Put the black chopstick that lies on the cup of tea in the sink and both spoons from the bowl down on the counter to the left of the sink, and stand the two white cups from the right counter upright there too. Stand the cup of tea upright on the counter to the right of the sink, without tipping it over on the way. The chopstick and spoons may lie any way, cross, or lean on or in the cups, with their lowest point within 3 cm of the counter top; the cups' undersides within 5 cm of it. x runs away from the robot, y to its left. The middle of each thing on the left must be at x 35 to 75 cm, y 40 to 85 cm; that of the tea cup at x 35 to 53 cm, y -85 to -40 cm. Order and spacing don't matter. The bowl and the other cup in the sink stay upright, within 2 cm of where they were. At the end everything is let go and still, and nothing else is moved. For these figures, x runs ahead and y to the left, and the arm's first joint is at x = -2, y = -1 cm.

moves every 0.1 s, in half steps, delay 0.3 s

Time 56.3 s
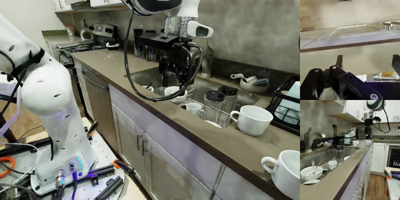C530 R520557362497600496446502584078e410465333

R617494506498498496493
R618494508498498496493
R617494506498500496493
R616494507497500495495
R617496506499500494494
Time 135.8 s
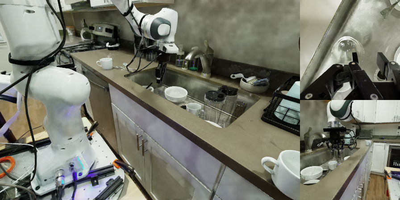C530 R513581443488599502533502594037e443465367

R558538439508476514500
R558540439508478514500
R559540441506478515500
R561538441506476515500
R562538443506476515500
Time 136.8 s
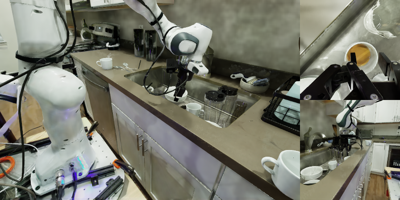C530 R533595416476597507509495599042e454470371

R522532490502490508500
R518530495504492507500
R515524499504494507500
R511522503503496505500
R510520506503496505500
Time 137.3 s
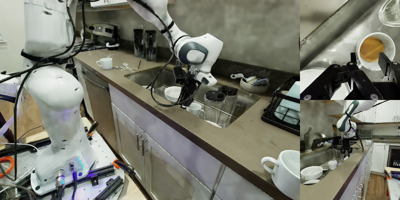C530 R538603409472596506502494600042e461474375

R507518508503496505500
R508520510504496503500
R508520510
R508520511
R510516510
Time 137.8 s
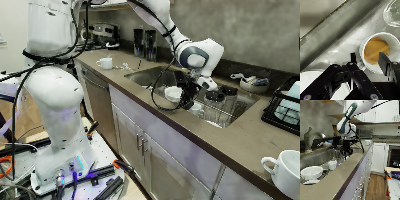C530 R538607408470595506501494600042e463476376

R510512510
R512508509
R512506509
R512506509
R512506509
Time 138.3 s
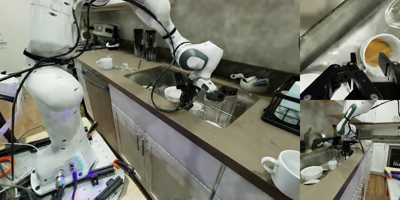C530 R538608408469595506500494600042e464476377

R511506508
R510504506
R507504505
R504502503
hold
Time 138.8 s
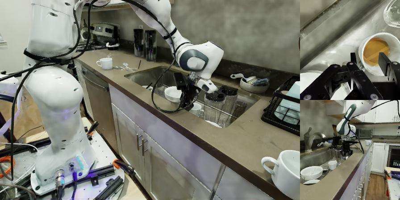C530 R538609409469595507499492600042e464477377

hold
hold
hold
hold
hold
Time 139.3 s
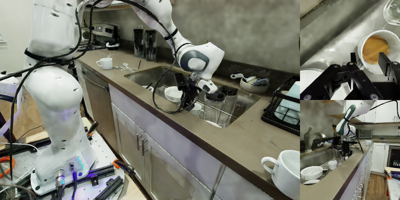C530 R539610409469595507499492600042e465478378

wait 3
R492514498498506501500
R484532495498512501500
R477550496496514502500
R477564495496514500500
R480562497495510498500
R484556500496506497500
R488536500496506497500
R493520499
R496510497
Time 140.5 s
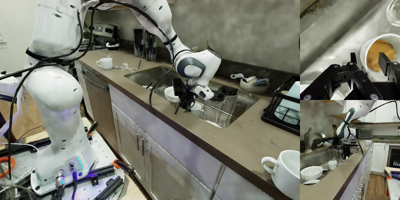C530 R536617409468594508504493600042e466479380

R499504498
R499504498499504498460
R497504499499504498460
R497502499499502498462
R497500499500502500472
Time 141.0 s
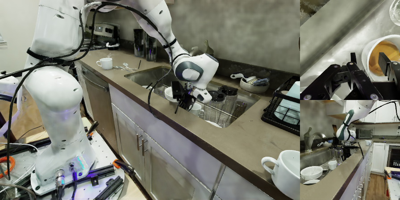C530 R535620409469595508505493600040e467481381

R497498499500500500483
R497498499500500500492
R497498499500500500493
R497498499500500500493
R497498499
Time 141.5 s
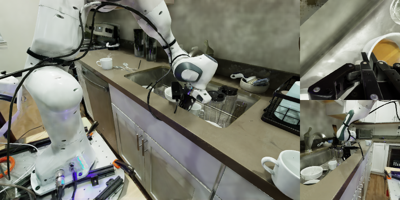C530 R535621409470595508506494600008e467481381

R497498499
R497498499
R497498499
R497480499
R497464499
R500448500
R500432500
R506416499501496502493
R510408497
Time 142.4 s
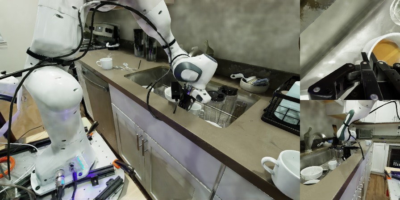C530 R535620409470595508507494600008e467480381

R518392488499494503493
R526380481499492503493
R530374468501490502493
R532372458501490502493
R530382447501490502493
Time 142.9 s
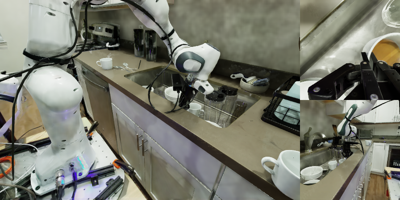C530 R537609409471595508505493600008e463475376

R530392443501490502493
R524416453501490502493
R520436462500490504493
R513458477500490504493
R509472488497490504493
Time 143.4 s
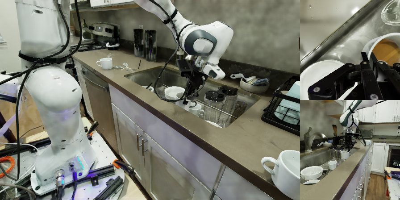C530 R542590402472596508502492600008e458470368

R508480493497492504493
R506480494497492504493
R507480496499492503493
R509480495499492503493
R509482495499494503493
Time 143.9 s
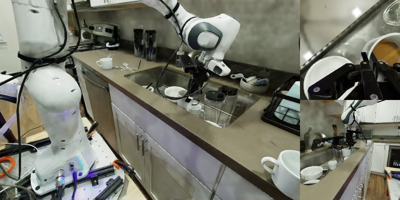C530 R543586398472595509501491600008e457469365

R507488496
R505498497
R503504501
R501508502
R501508502
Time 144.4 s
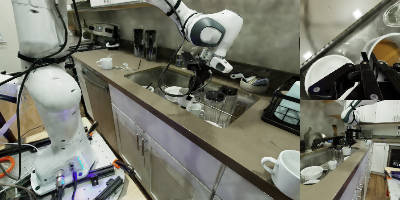C530 R543583398470595508498491600008e457469365

R501506502
hold
hold
hold
hold
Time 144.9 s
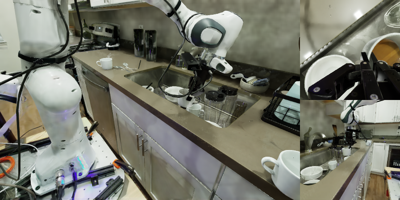C530 R543584398470595507497492600008e458470366

R507482487
R512468473502498499493
R528446443502494499493
R541426421504490498493
R547428411504490498493
R548434412504490498493
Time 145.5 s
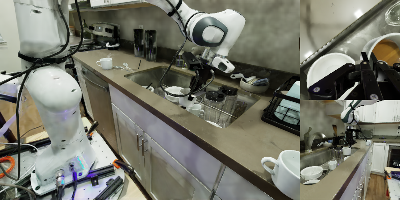C530 R545582396470595507497492600008e458470366

R542448422504492498493
R542460427503492501493
R544468426503490501493
R548476426500490500493
R551482422500490500493
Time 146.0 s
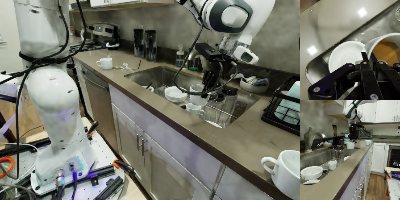C530 R554570380471596507491490599008e460470363

R553486421500490500493
R554486423500490500493
R555488422500492500493
R558488423501492502493
R557490425501492502493
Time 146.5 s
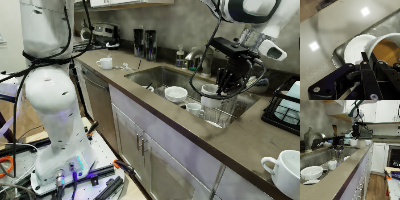C530 R562565365472596507486489598008e464472361

R561494423503492501493
R562498425504492500493
R563500427504492500493
R563504427504492500493
R564508426504492500493
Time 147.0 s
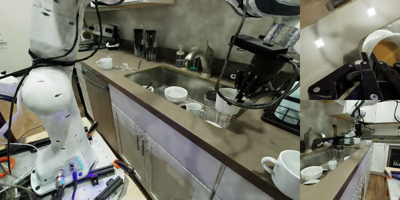C530 R571561350472596505480490598008e472477360

R564512429505492502493
R559522436505492502493
R553532443504494500493
R544544460504496500493
R534550475506498499493
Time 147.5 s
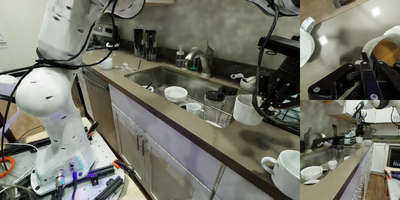C530 R580561335472596504476489596008e482484357

R525540491507498501493
R520536498506498499493
R515534503505500497493
R512532505505500497493
R514528504507502496493
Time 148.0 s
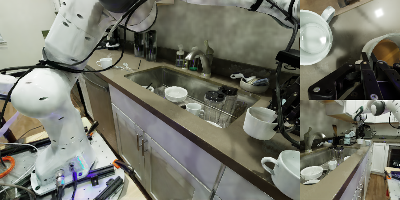C530 R585567327471596503473489596008e489492354

R513530502506502494493
R514530501506502494493
R514534501506502494493
R513536502506502494493
R511536503506502494493
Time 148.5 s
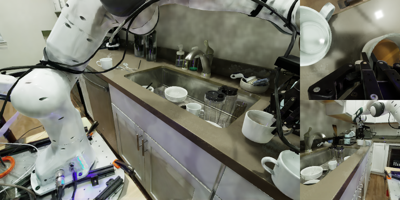C530 R585570327470595503473489596008e490493354

R510530501506502494493
R508524502508502493493
R508520502508502493493
R508516502508502493493
R508516502508502493493
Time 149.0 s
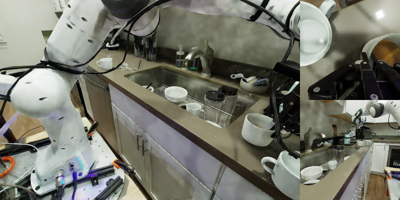C530 R585573327470595502473489596008e491494354

R508516502508502493493
R504514503507502496493
R499506503
R497502504
R498500505
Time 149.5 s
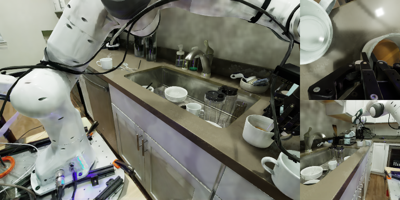C530 R587575327471596504473488596008e491494354

R498500505
R497500504
hold
hold
hold
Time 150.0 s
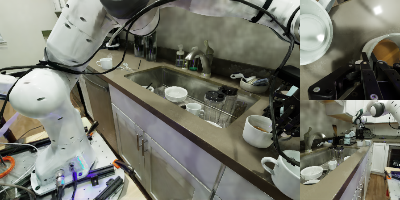C530 R587575327472596506473486595008e491494353

R497500499498500501533
R497500499498500501533
R497500499498500501531
R499502498498500501521
R499502498498500501512
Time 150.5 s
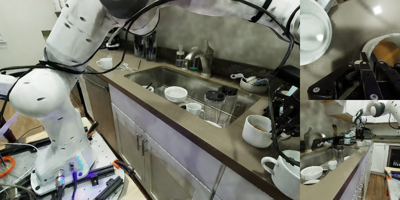C530 R587575328472596506473486595014e491494353

hold
hold
hold
hold
hold
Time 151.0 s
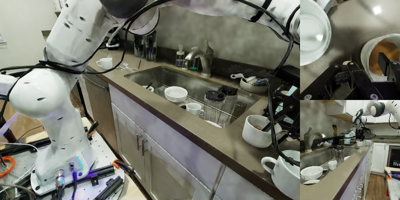C530 R586575328472596506473486595040e491493353

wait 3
R501482497
R501462497
R502444499
R500430500499500498500
R492430493495498491500
R483434486492496486500
R469442472488492477500
R457452464486490471500
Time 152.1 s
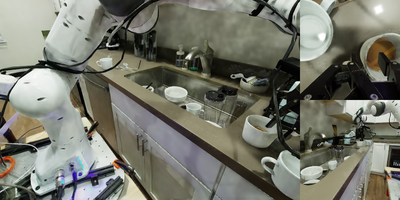C530 R587570327474596505472488595040e489491353

R456468474491492475500
R449482478495490478500
R452492479496490480500
R458498477496490480500
R466500484499492485500
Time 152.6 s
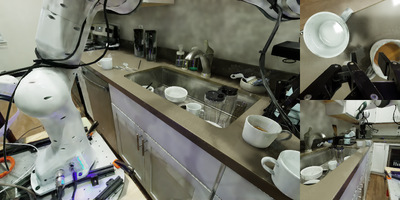C530 R585559320488599494469502595040e478480354

R473502488500492487505
R481504490498494488505
R484506488498494488500
R487506489498494488500
R491500491499496489500
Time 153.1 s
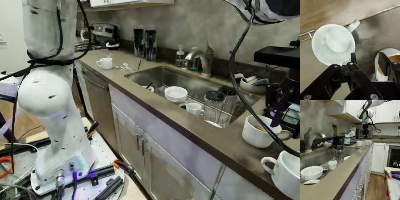C530 R579560316497599490466509594044e467472353

R494500494498496492500
R497502495499498494500
R500502496499498494500
R502498495
R502494495
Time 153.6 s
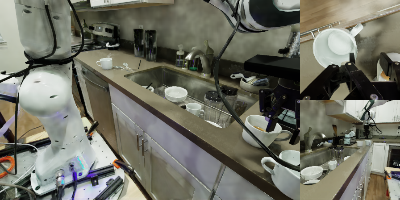C530 R577562315502599488464512593046e462470351

R503490494
R503488494
R503486494
R503488496
R501492497
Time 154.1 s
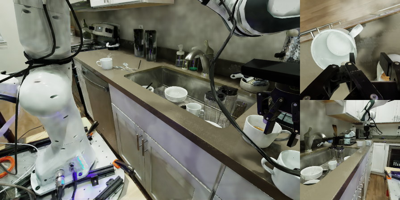C530 R577564315503599488464512592046e462470351

hold
hold
hold
hold
hold
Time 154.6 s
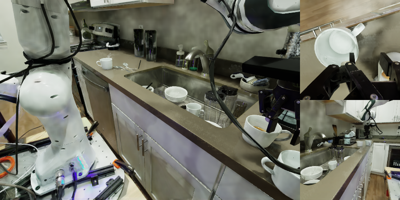C530 R577562314505599488464513592046e461469351

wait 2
R504516491
R508532482
R510548476
R514560472
R514564476
R515564482
R515550490
R513536495
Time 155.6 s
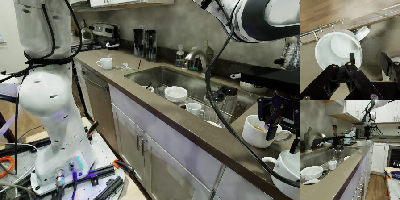C530 R577567311505599487464514592046e462470351

R512522498
R512514500
R510510501
R510508501
R509508500504500500460
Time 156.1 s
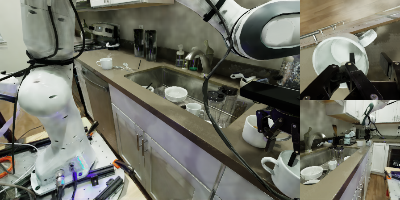C530 R578574310505599486464515592046e466472352

R509506500503500501460
R508502498500500500460
R509498500498500501469
R507498501498500501479
R503498501500500500488
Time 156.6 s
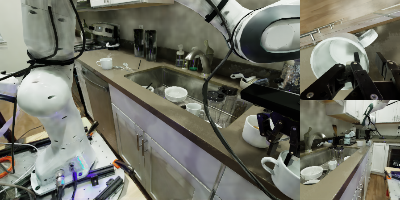C530 R578576310505599488464513592027e467472352

R500498500500500500493
R497498499501500502493
R497498499501500502493
hold
hold
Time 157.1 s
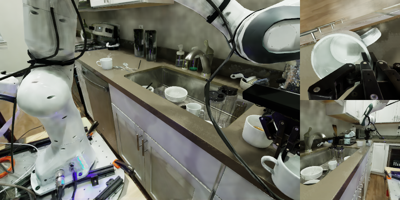C530 R579576310505599488463513592008e468473352

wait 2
R497482499
R497466499
R500450500
R502436499
R494428506499502498493
R482422510
R456414531498504496493
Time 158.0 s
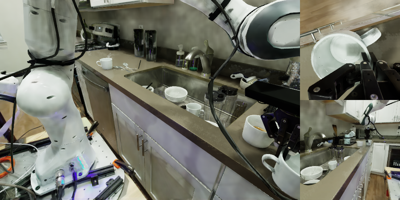C530 R579573310504599489463512592008e467473352

R432406551498508496493
R428420560498510496493
R429442557501508497493
R435464544501508497493
R445480532501506497493
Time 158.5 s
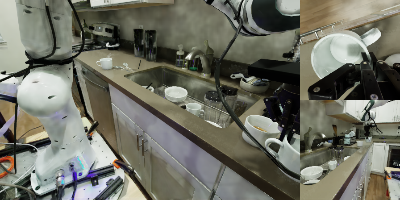C530 R577562313503599488464513593008e462470351

R454486525499506498493
R461486524499506498493
R465484524498506496493
R467482523498504496493
R467482523
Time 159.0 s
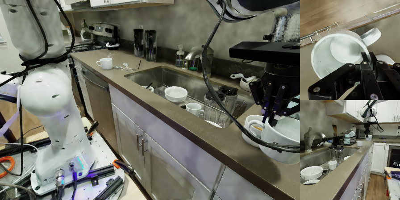C530 R570556319503599488467512594008e453466348

R469484519
R474486514
R476488511
R480488509
R480490509
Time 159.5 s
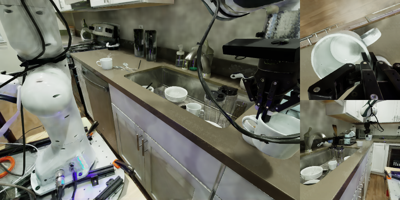C530 R568555321503599488468512594008e450465347

R482490510
R484490509
R488492507
R494496501
hold
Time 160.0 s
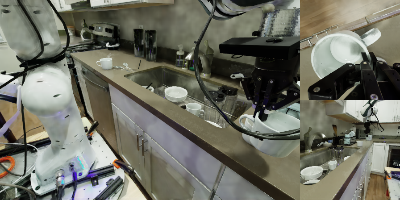C530 R566555322503599487469513594008e448464346

R503502496
R507502496
R508502498
R510502497
R510502497
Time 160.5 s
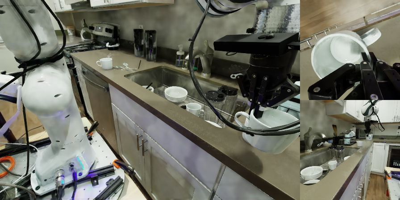C530 R564554323503599488469513594008e445464345

R510502497
R510502497
R508502498
R488496520500506500493
R468488542500508500493
R459486550500510500493
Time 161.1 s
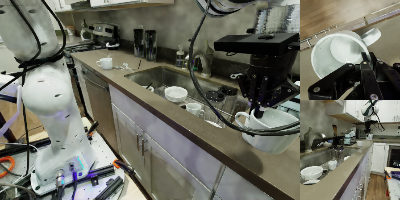C530 R564554323504599488469513594008e445464345

R442484568503510501493
R427482579503510501493
R417480582504512503493
R413482586504512503493
R412484585504512503493
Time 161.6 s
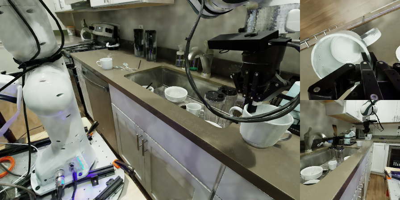C530 R563553329504599486474515596008e442463344

R414486584502512504493
R413488582502512504493
R414490581502514504493
R416490580499514503493
R417490577499514503493
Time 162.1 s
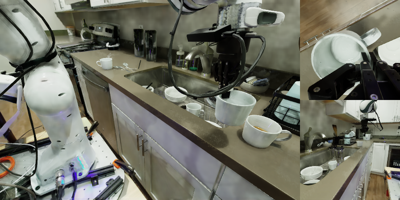C530 R553552346504599487482514597008e433462341

R417490577499512503493
R418490575500512504493
R417492573500514504493
R418492575500514504493
R416492576500514504493
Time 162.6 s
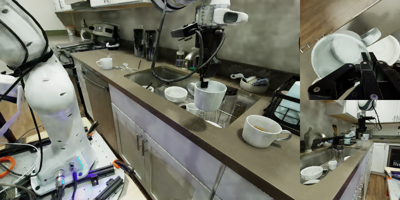C530 R543551362503599487490513599008e427462340

R415494578501514506493
R415494578501514506493
R417494577503514505493
R417494577501516506493
R416494576501516506493
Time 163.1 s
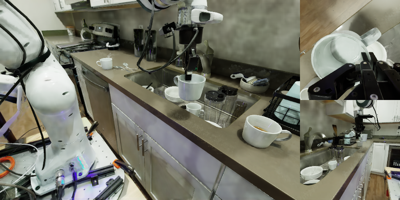C530 R533551377503599486498514599008e423462339

R417496573501516506493
R417496573501514506493
R416496571501514506493
R418496570499514507493
R418496570499516507493
